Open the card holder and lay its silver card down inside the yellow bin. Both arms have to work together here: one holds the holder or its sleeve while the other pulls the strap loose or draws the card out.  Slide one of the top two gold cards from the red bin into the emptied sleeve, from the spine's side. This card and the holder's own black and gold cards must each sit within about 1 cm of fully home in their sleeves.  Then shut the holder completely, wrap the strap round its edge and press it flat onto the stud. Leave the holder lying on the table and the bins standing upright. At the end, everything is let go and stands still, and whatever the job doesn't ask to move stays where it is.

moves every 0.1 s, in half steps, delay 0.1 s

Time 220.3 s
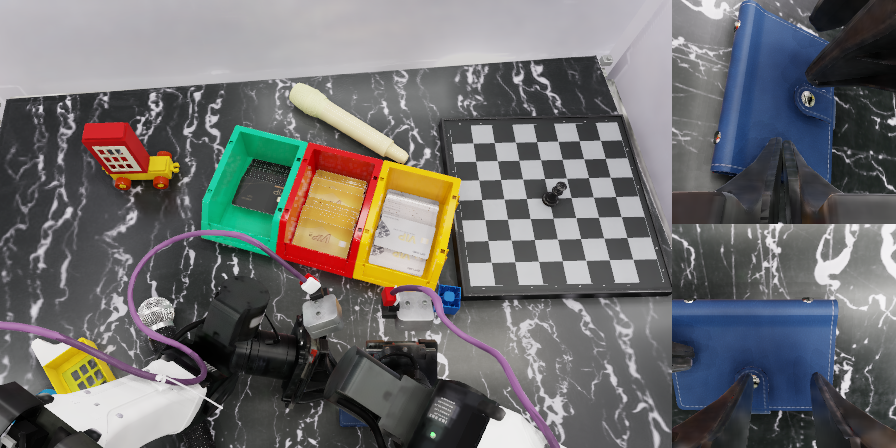C566 R515680267498587549600501501033 L503682267593535489512445417000

R501450470494496501500 L453432508528514501500
R501436466494496499500 L441418509532518499500
R499430468496496502500 L445410511534522497500
R491430469496496502500 L451408505533524493500
R488446473495496506500 L470428495523522492500
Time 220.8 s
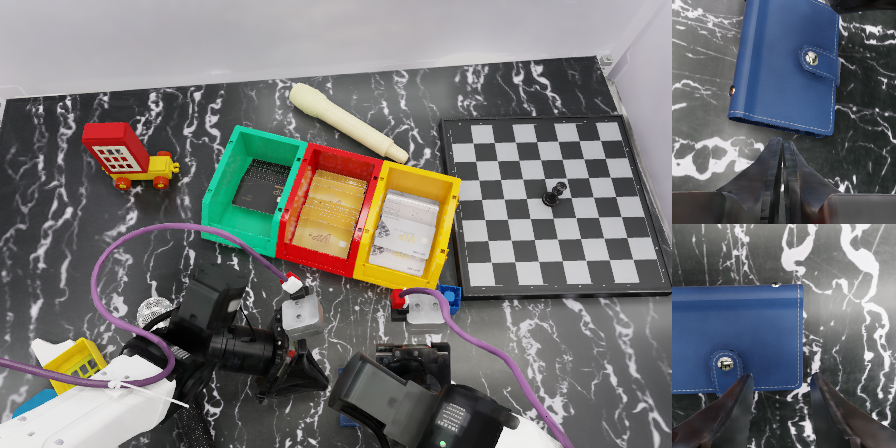C566 R519675265504587550600495500033 L494677269590544491512456411000

R486460477493496507500 L485444489513518489500
R482470478491496509500 L499450488507514485500
R476472480493496511500 L506446497508510483500
R474472481493496513500 L510442503510508481500
R469472483493496513500 L512442505510508479500
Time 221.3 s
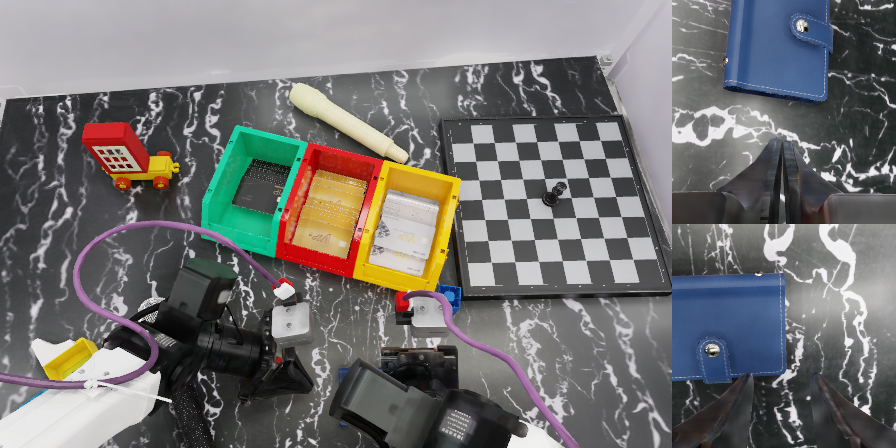C566 R521672264507586550600492500033 L489676267587548487508460409000

R471474485493496513500 L511444507508506481500
R477484486493496511500 L512454505506506482500
R489498485491496507500 L508472501503504488500
R497504488494498503500 L504490496499504494500
R499506494
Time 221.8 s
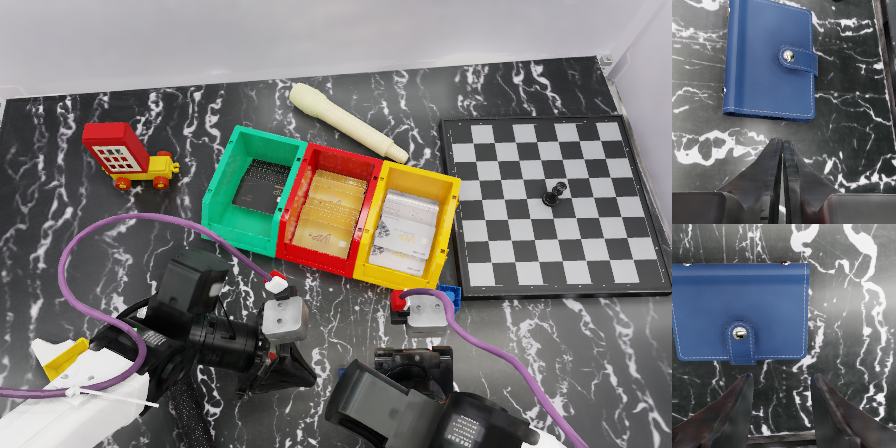C566 R518668262501587549600498501033 L491669268590541486503463407000

R500506498
R502504500 L500506502
R502504500 L500506502
R502504502 L500506502
R502504502 L500506502
R502504502 L500506502
R502504502 L500506502
R502504502 L500506502
R502504502 L500506502
R502504502 L500506502
R502504502 L500504502
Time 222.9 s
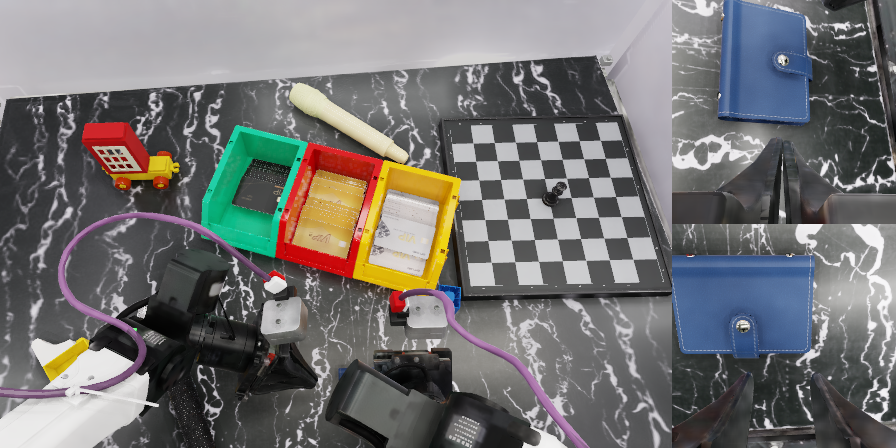C566 R517668262500588547600499502033 L491668268591540485501463407000

R502504502
R502504502
R502504500
hold
hold
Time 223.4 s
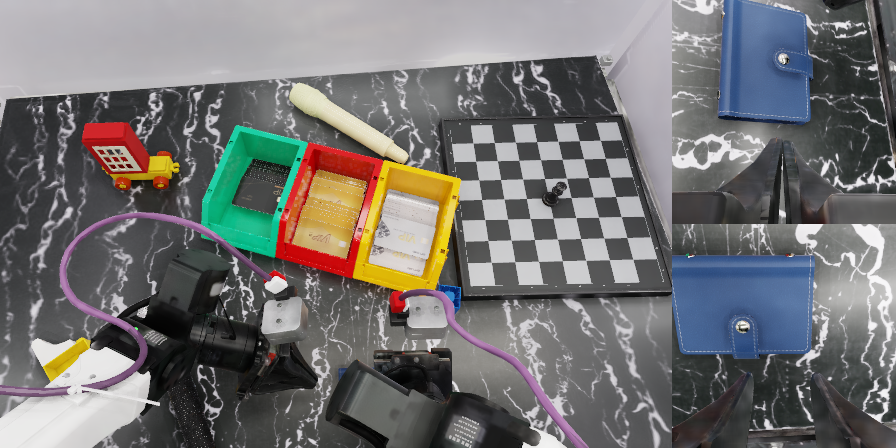C566 R517669262500588547600499502033 L491669268591540485501463407000

hold
hold
hold
hold
hold
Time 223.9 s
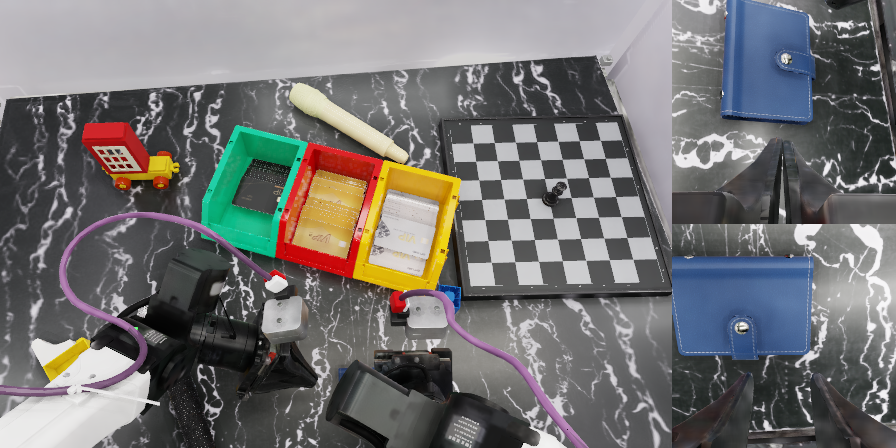C566 R518669262500588547600499502033 L491669268590540486502463407000

done
